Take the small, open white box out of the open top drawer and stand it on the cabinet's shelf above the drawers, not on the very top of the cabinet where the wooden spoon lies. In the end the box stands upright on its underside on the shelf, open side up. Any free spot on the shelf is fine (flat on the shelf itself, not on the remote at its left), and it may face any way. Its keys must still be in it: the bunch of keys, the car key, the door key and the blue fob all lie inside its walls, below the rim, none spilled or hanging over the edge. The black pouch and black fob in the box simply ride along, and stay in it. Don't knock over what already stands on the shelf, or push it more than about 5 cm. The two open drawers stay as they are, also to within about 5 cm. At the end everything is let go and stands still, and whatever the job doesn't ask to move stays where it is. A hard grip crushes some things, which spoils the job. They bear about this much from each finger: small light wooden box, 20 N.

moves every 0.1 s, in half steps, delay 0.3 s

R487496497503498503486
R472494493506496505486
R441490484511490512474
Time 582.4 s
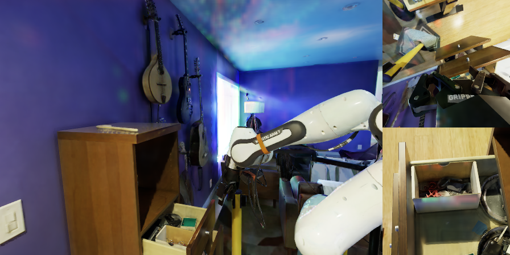C507 R535613451478597505434489425087e623517359

R416486474515486517483
R388486464520482523472
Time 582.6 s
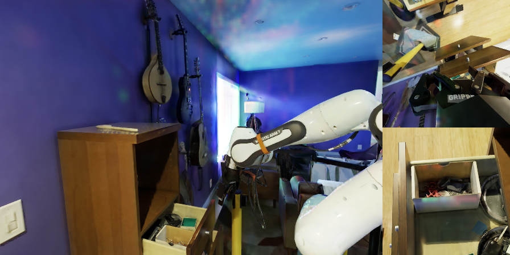C507 R534612451478597505435489425080e623517359

R373486457523480526479
R364490452525480530474
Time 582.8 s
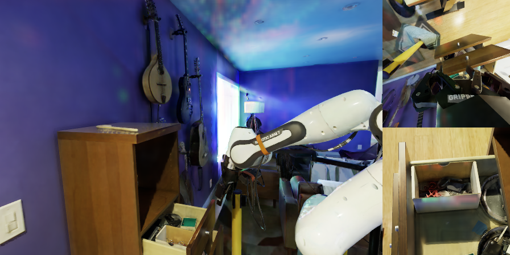C507 R531612451475597508437490423069e624517359

R361494452525480530483
R361512455523480529486
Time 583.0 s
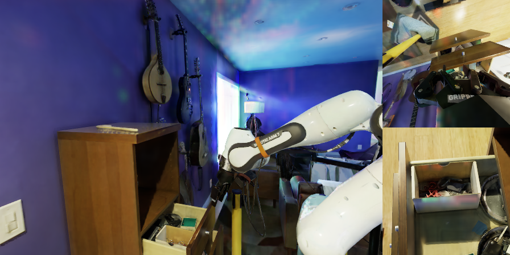C507 R522611449469594512441491419051e624517361

R365528458523480526492
R380548465521482522500
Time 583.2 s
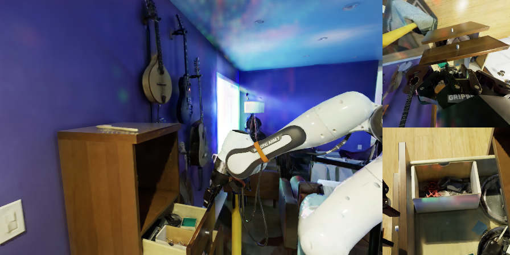C507 R512609446461591517447493415041e624517363

R392560472518486519500
R417558482513488513500
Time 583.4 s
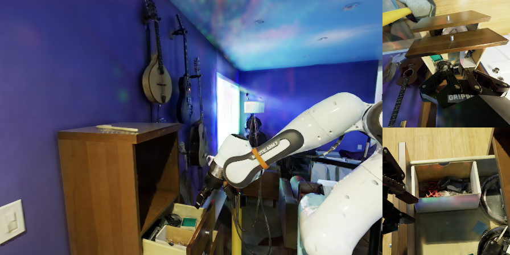C507 R502609442453586520453495412030e622515367

R437552493511492509500
R461532504507494503500
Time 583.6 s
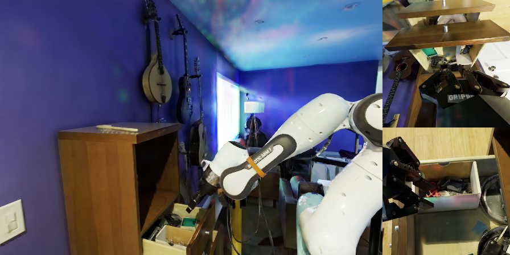C507 R493612439446581523457497410030e616512373

R477514510506498502500
R484500513
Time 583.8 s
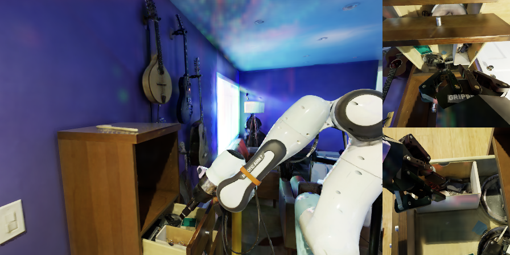C507 R487616436442578523460498408030e608510378

R490494512
R491492508
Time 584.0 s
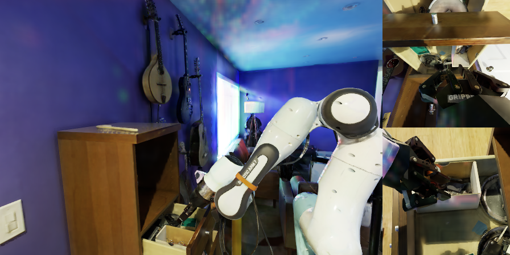C507 R485620435441577524461499408030e603509380

R492494509
R492496507
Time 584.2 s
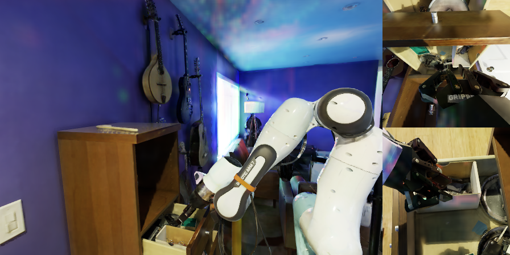C507 R484620436441577524461499408030e601509381

R495498503
hold
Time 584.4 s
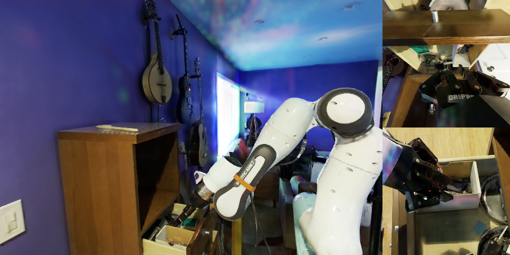C507 R484620436441577525461500408030e601509381

hold
hold
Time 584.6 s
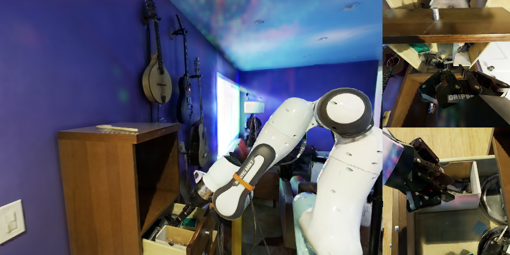C507 R483619437441577525461500408030e601509381

hold
hold
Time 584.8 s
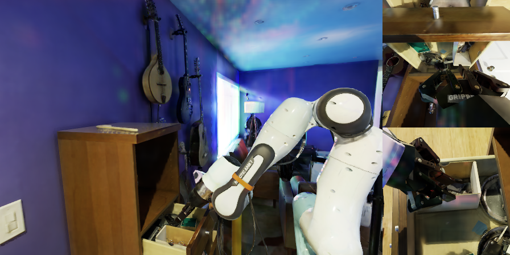C507 R483619437441577525461500408030e600508381

hold
R494508498500496500500
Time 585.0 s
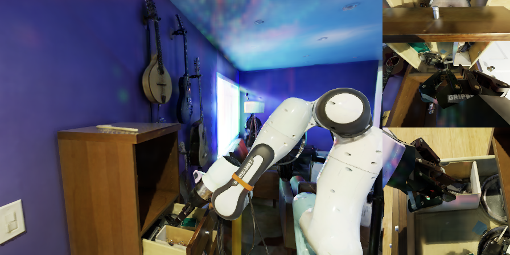C507 R483619437441577525461500408030e600508382

R490516497500494500500
R484536495500490500500
R479550494500490500500
R483564496501492498500
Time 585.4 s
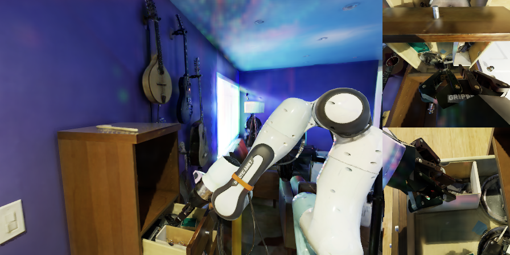C507 R483619437440577524462500407030e600508382

R487570497501494498500
R491562498
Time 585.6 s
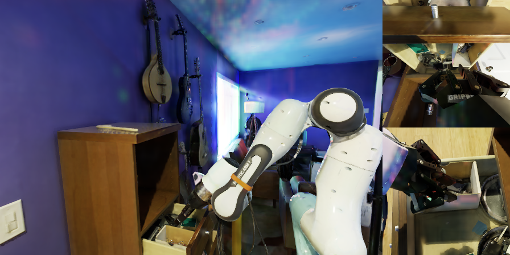C507 R482622436440576523464499407030e598509386

R491550498
R491530495498500499473
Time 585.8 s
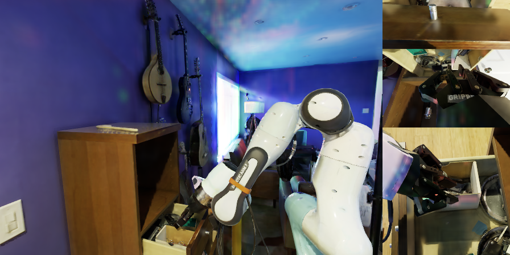C507 R481626436439576522466499406030e594509390

R491516495498502499473
R492506494497502500475
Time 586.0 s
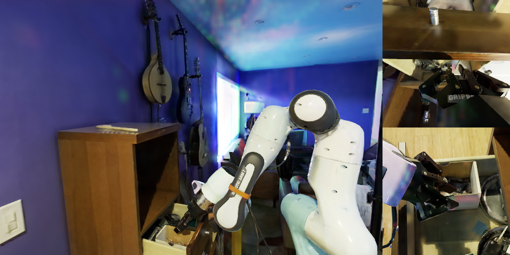C507 R481631437439576521467500406030e589509393

R495502491496502502485
R496502492496502502494
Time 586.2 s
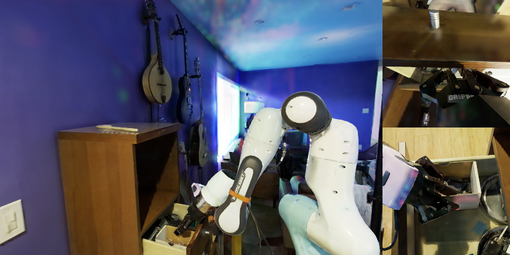C507 R481633437440577522468501405023e585510394

R499502492
R499502492
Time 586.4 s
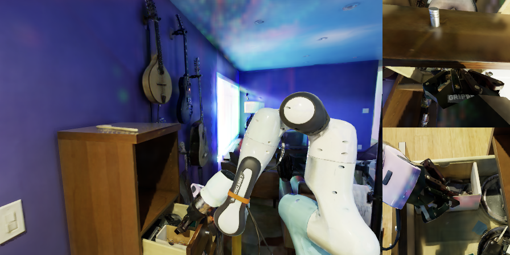C507 R480634437440577522468502405006e584510393

R499502492
R499502494
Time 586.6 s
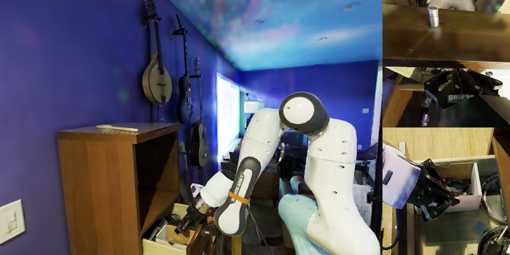C507 R480634437440577522467502406003e583510393

R501502496
hold
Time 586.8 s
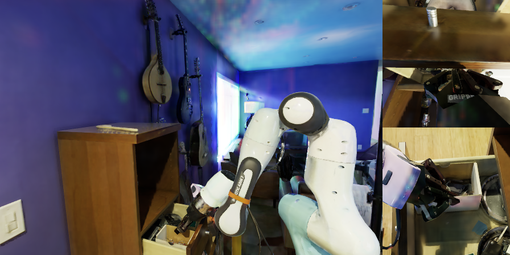C507 R480634437439577522467501406003e583510393

hold
R502486501
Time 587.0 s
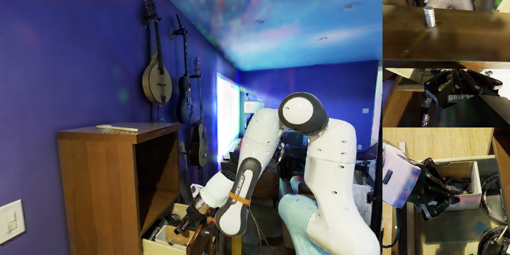C507 R480634436439576522467500406003e583510393

R499472504
R497438510
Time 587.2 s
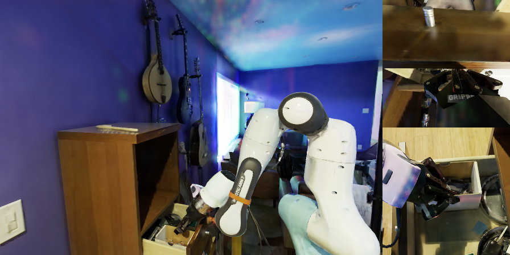C507 R480634436439576522467500406003e583510393

R495406516
R495366519500506503497
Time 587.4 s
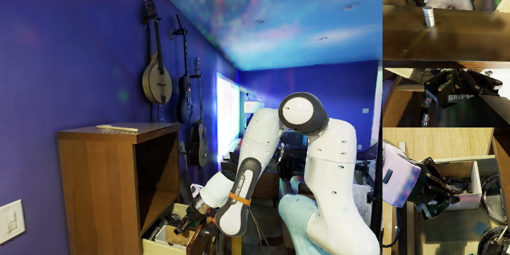C507 R480634436440577522466500406003e583509393

R499336520501514506497
R507322516502522504497e626506363
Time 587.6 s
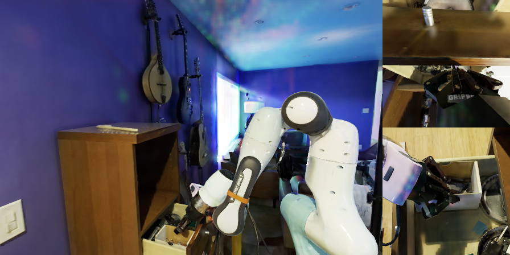C507 R479632436441578522465501406003e585509391

R516314515502528504497e617514348
R501328527502526504497
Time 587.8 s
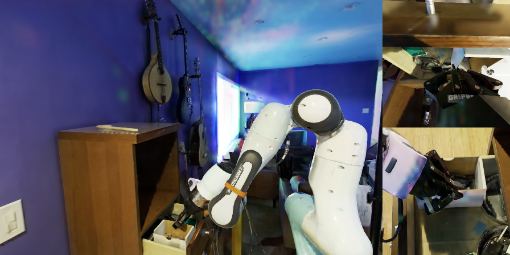C507 R478626437442578523464500407003e591508387

R484350539503520503497
R453396555500512503497
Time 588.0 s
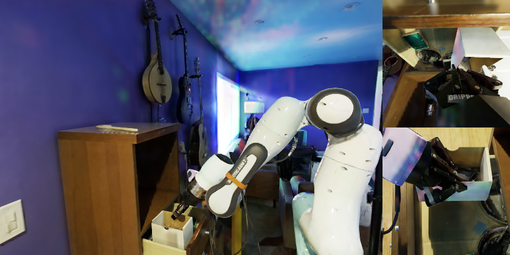C507 R477615438442578525459500409003e597508380

R425432568499508502497
R399470581497506500497
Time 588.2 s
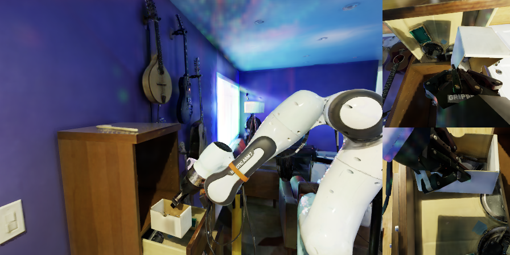C507 R477604440444577530454500411003e602509372

R380492591
R369508595
